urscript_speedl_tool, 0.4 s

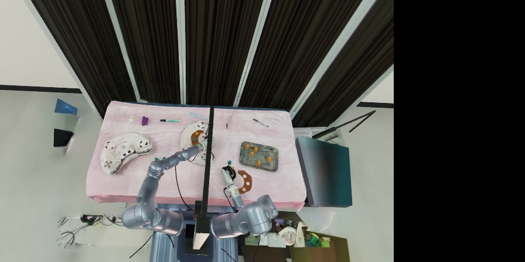R 261 1349 518, 50 56 65, -79 0 61, 16, tips -18 97 114, -36 115 137, -40 79 98, -50 82 79, -68 78 74. L 74 1331 687, -37 80 47, 92 26 28, 83, tips -8 73 134, 4 146 142, 15 78 86, 28 81 72, 46 79 68. Camera 1382, 2 86 51, 100 -3 0

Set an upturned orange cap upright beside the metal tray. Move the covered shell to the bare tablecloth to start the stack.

speedl(in_tool([0.018, 0.000, 0.014, 0.00, 0.00, 0.00]), a=5) # right
rq_move(234) # right
set_thumb([0.000, 0.000, 0.000]) # right
set_index([0.000, 0.000, 0.000]) # right
set_middle([0.000, 0.000, 0.000]) # right
set_ring([0.000, 0.000, 0.000]) # right
set_little([0.000, 0.000, 0.000]) # right
speedl(in_tool([0.000, 0.001, 0.002, 0.00, 0.00, 0.00]), a=5) # left
rq_move(93) # left
set_thumb([0.000, 0.000, 0.000]) # left
set_index([0.000, 0.000, 0.000]) # left
set_middle([0.000, 0.000, 0.000]) # left
set_ring([0.000, 0.000, 0.000]) # left
set_little([0.000, 0.000, 0.000]) # left
